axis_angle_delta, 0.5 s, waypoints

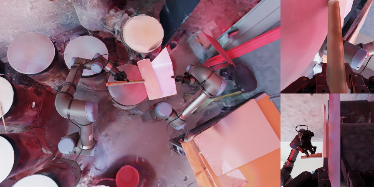R 256 -625 780, 49 87 4, 2 3 -100, 24. L 321 -185 919, -73 -56 -39, -3 -54 84, 30. Camera -29 11 2313, 15 -19 -97, -35 -93 12

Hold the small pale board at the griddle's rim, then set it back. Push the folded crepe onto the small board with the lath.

right position: 0.0 0.0 0.5; rotation: 0.79 0.48 -0.39 0.1; gripper: 0.0
left position: 0.5 -3.1 -0.2; rotation: -0.01 0.00 -1.00 1.7; gripper: 0.0
